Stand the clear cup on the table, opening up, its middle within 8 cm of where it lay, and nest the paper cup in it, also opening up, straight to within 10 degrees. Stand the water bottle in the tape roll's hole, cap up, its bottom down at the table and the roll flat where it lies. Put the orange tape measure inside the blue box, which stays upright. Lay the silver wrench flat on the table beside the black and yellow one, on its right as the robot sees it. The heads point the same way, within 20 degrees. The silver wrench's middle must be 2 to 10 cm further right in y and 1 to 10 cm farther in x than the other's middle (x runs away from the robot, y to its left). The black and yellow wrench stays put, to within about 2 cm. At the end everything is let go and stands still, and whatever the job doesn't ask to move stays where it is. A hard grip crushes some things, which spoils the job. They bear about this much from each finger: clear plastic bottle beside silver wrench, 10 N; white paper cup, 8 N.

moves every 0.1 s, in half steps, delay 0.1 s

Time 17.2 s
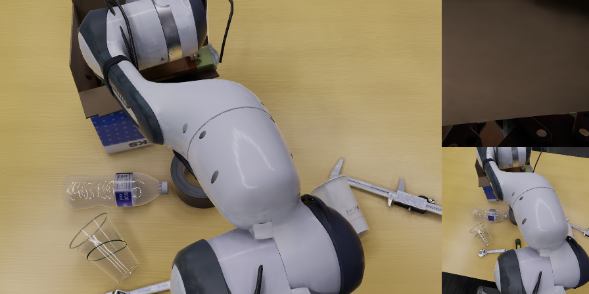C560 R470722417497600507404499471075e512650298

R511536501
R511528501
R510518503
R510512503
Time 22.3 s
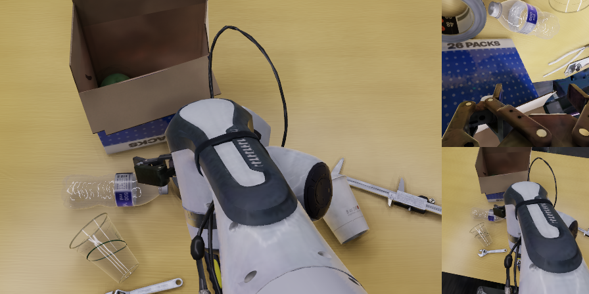C560 R472701365436559550425468442089e526601239

R492558545528500507500
R476544582527498508500
R467524615525498508500
R463512638523500509500
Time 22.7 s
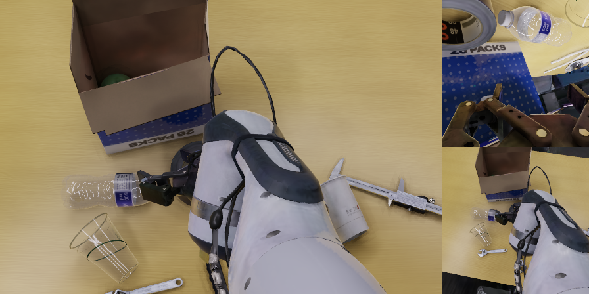C560 R471711367435551556426473438089e527603247

R472480613515502505500
R482454580509502504500
R493416537502502501500
R502386505496502498500
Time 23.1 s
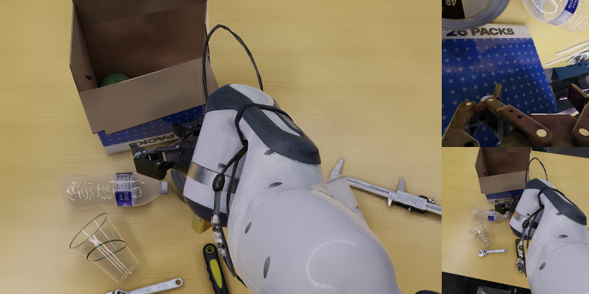C560 R468710380433547558427474436089e527607257

R504366495489502495500
R502354492486504493500
R497358507479504492500
R491368524473504492500
